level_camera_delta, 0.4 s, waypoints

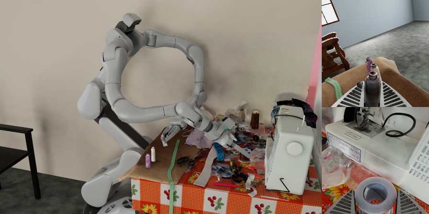R 415 762 1419, 77 63 10, 24 -15 -96, 66. L 22 757 1573, -54 35 -77, -73 27 63, 23. Base. Camera 865, 0 34 94, 100 0 0

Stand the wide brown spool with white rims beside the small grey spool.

R499500500500500500496 L463531488512479527495 B500500500
